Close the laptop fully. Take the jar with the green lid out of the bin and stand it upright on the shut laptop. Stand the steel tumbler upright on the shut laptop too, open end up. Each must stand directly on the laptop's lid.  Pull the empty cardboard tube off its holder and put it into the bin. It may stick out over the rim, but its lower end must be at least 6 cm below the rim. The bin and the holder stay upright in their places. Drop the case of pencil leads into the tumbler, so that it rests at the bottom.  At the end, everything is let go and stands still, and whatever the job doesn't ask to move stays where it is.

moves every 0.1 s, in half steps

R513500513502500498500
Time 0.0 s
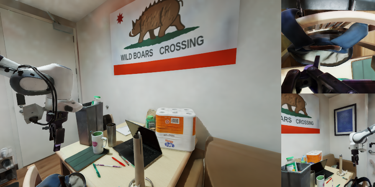C506 R406570363479598500428485568088e334464288

R524502527502500496500
R556504564505502490500
R585508599509502485500
R609512631511504483500
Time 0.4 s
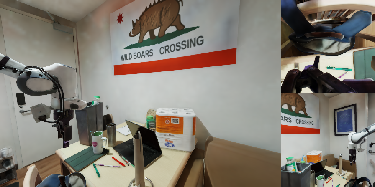C506 R414570371486599504427487567088e339462293

R622516650511504483500
R631520660511506483500
R637520663511506481500
R637522665511506481500
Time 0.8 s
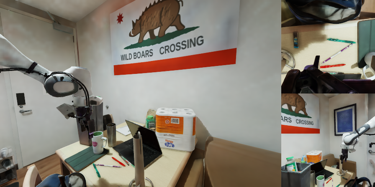C506 R433571392498599511427491567088e352461309

R637520665513508481500
R637520665513508481500
R639520665513508481500
R639520667515506481500
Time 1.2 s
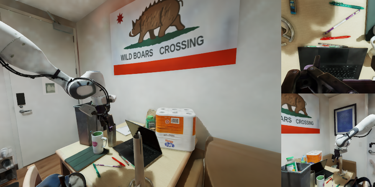C506 R453573414510598518427495569088e365465326

R639520667515506481500
R639522667515506481500
R641522669515508481500
R641522669515508479500
